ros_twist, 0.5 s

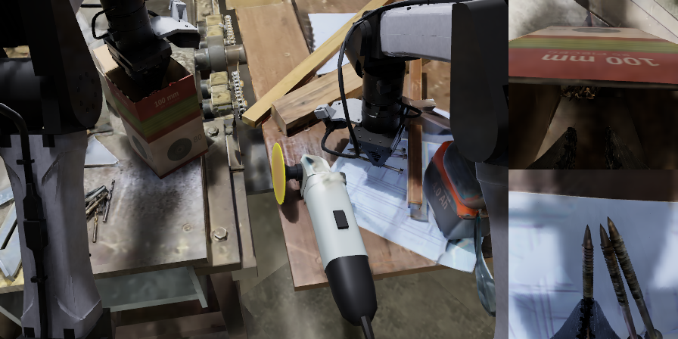R 409 -127 13, -4 -11 -99, 91 -41 1, 4. L 435 258 137, 0 0 -100, -70 -72 0, 22. Camera -83 0 567, 63 12 -77, 11 -99 -6

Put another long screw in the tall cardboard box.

right_twist: {linear: {x: -0.029, y: 0.028, z: 0.098}, angular: {x: -0.04, y: 0.14, z: -0.09}}
right_gripper: {position: 0.000}
left_twist: {linear: {x: 0.063, y: -0.053, z: 0.126}, angular: {x: -0.32, y: -0.72, z: 0.16}}
left_gripper: {position: 0.031}
